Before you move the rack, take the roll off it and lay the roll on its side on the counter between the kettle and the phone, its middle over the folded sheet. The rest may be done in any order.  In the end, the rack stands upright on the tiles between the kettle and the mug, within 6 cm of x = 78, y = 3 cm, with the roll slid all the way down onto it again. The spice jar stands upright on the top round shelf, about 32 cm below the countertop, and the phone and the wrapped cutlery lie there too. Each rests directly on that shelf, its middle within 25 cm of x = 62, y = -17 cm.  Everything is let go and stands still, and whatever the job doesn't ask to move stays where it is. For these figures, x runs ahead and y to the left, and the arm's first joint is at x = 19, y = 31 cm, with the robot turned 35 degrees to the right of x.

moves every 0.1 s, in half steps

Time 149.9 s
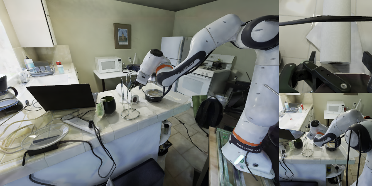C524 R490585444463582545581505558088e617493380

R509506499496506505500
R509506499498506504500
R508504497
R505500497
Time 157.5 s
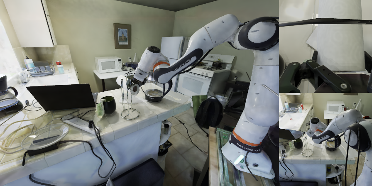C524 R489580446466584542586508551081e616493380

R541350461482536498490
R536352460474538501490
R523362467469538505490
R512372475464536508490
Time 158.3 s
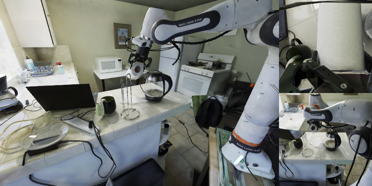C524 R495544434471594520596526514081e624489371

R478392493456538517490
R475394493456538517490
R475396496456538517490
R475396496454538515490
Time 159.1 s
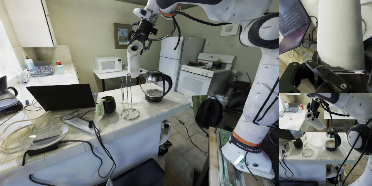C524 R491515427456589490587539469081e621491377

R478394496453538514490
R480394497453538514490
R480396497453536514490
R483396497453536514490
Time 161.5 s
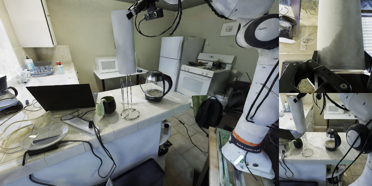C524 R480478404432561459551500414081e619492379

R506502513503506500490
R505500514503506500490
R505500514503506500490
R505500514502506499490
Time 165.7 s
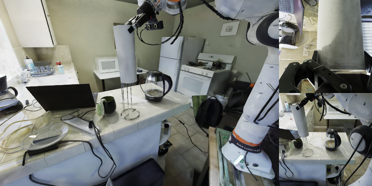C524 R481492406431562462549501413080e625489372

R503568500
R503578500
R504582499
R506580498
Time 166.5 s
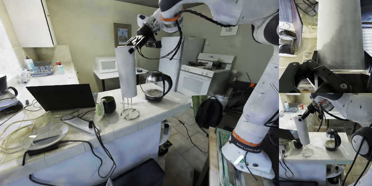C524 R481516407432562462549501413081e628488369

R505576497
R505576497
R504574495
R501574492
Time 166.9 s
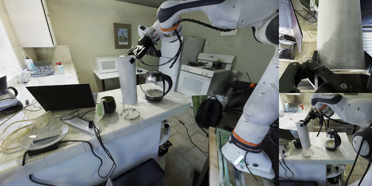C524 R482528408431562462549501413081e628488368

R500574490
R499574488
R496548488
R495544489
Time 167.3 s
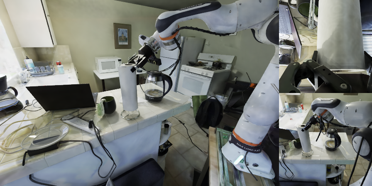C524 R483539408431562463548501412081e628488368

R493538490
R493538490
R491528491
R489526491
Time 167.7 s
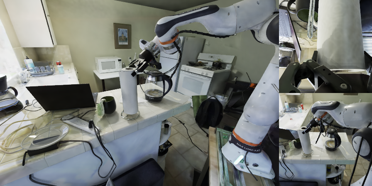C524 R484545408431563463548501412081e628488368

R489522491
R486522490
R486520490
R484520492
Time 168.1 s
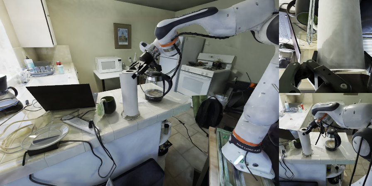C524 R484548408431563463548501412081e628488368

R484520492
R483520493
R483514493
R483508493
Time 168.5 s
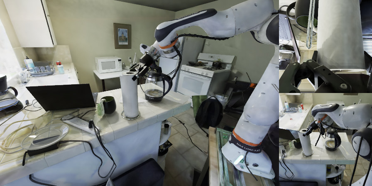C524 R485550408431563463548501412081e628488368

R480504492
R480500492
R480500492
R483500493
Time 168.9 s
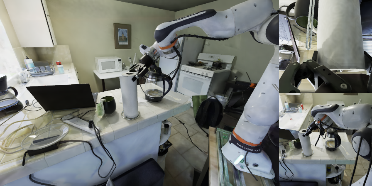C524 R484551407431563463548501412081e628488368

R485496496
R487496499
R491496501
R496496501
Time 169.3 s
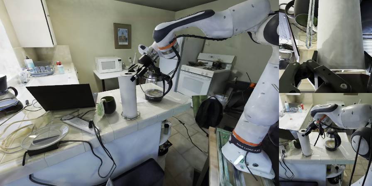C524 R482551407431562463549501413080e627488369

hold
hold
hold
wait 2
R504500499
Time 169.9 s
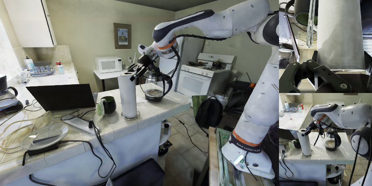C524 R482551407431562463549501413080e626488369

R504500499502500499514
R504500499502500499508
R504500499502500499508
R504500499
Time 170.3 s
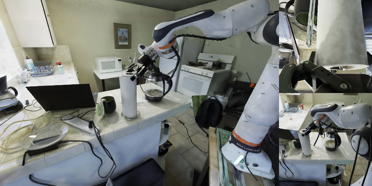C524 R482550407431562462549502413088e626488369

R506502501
R506502501
R506504501
R506504501
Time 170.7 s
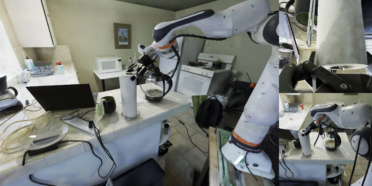C524 R482550407431562463549502413088e626488369

R506502501
R506502501
R519486509
R533468516
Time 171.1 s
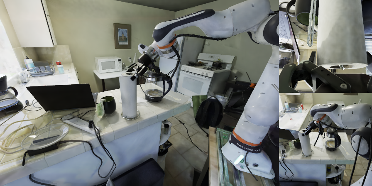C524 R482550408431562463549503413088e627488369

R547450521
R557438521
R563422524
R566412524
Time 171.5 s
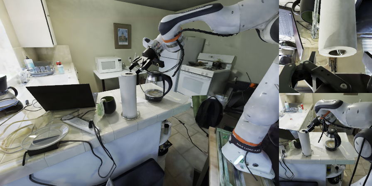C524 R490540412431563464548503413088e631487366

R559410522
R551414520
R533442511
R515470504
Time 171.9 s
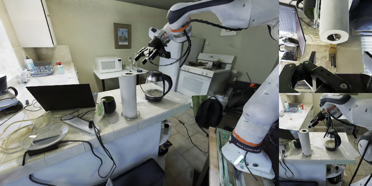C524 R497528415430563465548504412088e636486362

R502492499
R496502498
R496502498
R496500501
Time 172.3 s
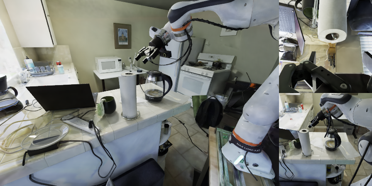C524 R498528415431563464548503413088e636486362

R494500502
R492498503
R494498502
R496498501
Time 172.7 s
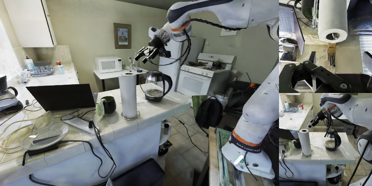C524 R497528415431563463549502413088e635486362

hold
hold
hold
hold
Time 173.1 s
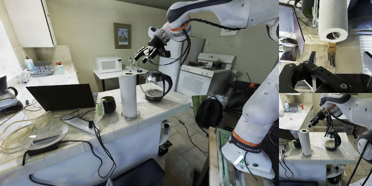C524 R497528415431563463549502413088e635487363

hold
hold
hold
hold
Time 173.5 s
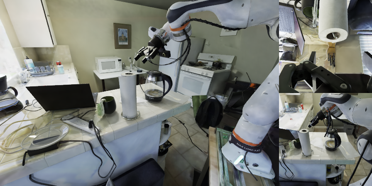C524 R497528415431563463549502413088e635487363

hold
hold
hold
hold
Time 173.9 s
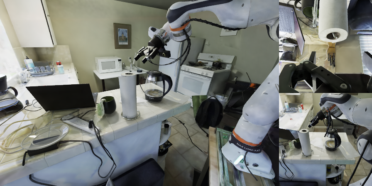C524 R497528415431563463549502413088e635487363

hold
hold
hold
hold
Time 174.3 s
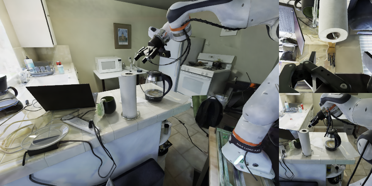C524 R497528415431563463549502413088e635487363

done
